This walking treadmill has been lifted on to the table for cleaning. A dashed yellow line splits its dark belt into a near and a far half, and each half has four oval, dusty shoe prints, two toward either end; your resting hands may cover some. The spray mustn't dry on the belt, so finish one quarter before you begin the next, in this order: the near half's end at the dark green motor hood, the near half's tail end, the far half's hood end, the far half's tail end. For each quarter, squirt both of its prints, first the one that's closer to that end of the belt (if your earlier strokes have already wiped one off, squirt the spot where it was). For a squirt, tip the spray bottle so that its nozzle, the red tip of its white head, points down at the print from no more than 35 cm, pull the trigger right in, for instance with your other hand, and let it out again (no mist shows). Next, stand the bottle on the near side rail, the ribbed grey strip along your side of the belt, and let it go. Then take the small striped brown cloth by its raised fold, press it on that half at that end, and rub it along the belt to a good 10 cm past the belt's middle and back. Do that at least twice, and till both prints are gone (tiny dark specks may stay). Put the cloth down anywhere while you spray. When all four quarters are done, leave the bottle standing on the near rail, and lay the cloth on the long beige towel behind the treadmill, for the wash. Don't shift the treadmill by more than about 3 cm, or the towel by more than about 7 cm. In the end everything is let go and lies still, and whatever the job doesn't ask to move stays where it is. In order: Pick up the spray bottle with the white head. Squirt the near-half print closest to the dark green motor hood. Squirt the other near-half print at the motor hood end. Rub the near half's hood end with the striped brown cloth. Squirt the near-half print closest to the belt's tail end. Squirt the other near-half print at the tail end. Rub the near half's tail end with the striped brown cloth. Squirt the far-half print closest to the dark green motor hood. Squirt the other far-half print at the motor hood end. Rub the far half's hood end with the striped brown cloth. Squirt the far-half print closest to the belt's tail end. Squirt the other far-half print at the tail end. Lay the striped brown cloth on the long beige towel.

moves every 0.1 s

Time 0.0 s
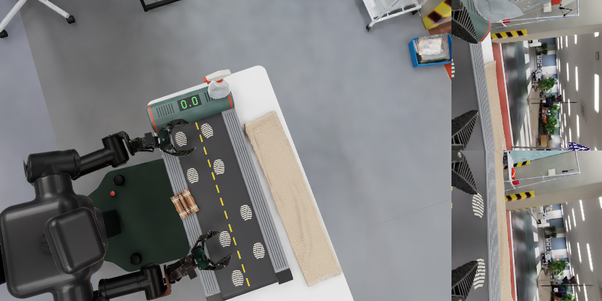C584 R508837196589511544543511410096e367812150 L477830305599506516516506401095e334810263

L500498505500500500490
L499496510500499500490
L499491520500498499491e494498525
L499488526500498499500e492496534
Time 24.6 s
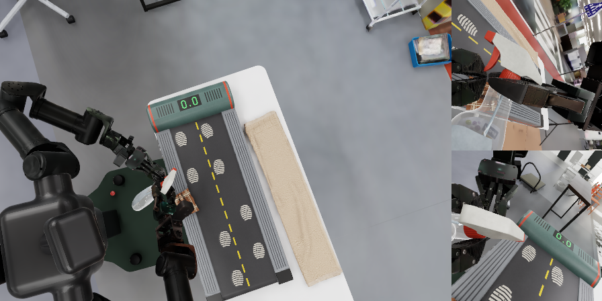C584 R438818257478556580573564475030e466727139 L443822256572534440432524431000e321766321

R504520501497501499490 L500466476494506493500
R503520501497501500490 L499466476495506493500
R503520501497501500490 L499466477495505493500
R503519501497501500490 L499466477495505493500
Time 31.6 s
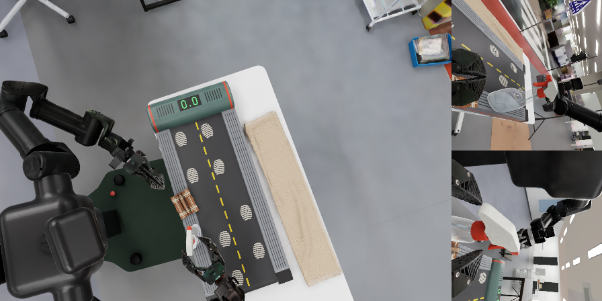C584 R464808201433505574574500567070e458753119 L442813250571526434429526434000e321766322

R503501501
R501502500
hold
hold
hold
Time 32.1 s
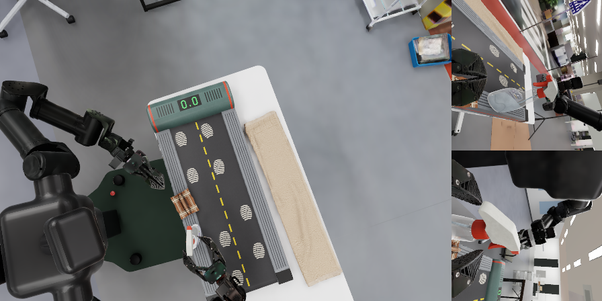C584 R465808201432506574574500568070e458754120 L442813250571526434429526434000e321766322

R499501503500497500480
R497500505500493500480
R498499505500495500484
R500500503500498500460
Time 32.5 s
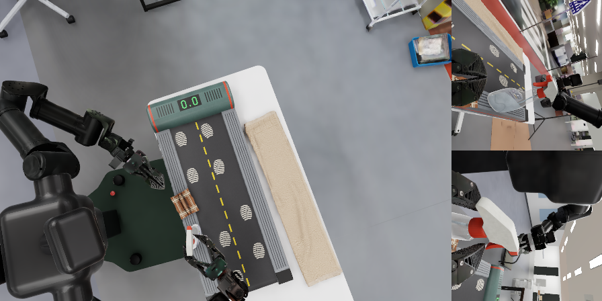C584 R464808202428506569569500572047e460754123 L442813250571526434429526434000e321766322

R500500500500500500460
R500500500500500500460
R500500500500500500472
R500500500500500500471
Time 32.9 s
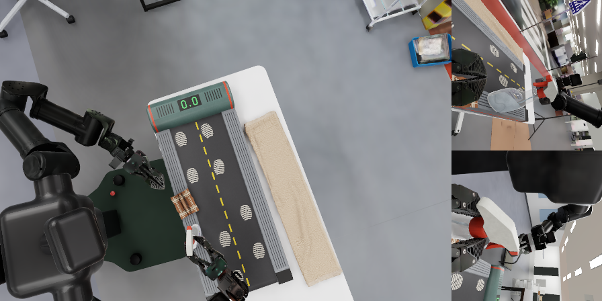C584 R464808202428506569569500572030e460754123 L442813250571526434429526434000e321766321

R500500500500500500471
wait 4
R500495500 L501499501500497499500
R500491501 L503499502501494498500
R503488506497500501490 L505498502501490496500
R504488511494500503490 L507498503502487495500
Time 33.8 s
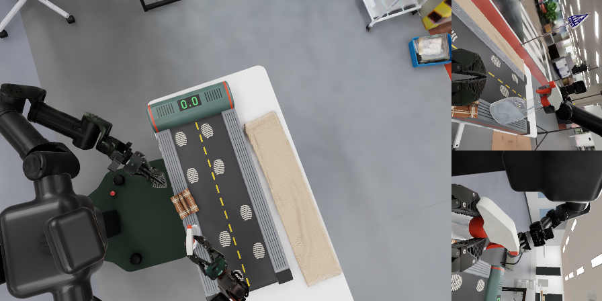C584 R465805204428507569569504572030e460751123 L445813252579524444439531427000e319767319

R506494519490500504490 L509499504502485495500
R506501525486499505490 L511498505502483494500
R505504528484498505490 L511499504502485494500
R504504529483499506490 L510500502501487495500
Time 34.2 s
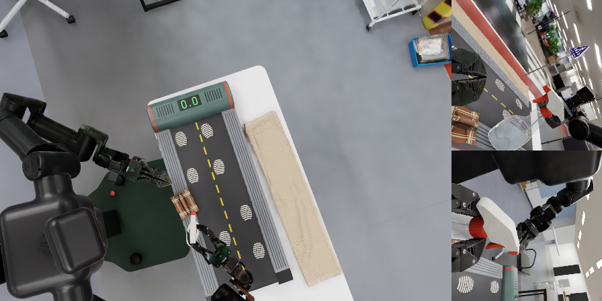C584 R467806214427515566568526569030e464744130 L450813255592519465460539417000e315773312

R502502529483500506490 L508500502501491496500
R500499528483499506490 L505499500500495498500
R496496527483499506490 L502500500
R494494527483499506490
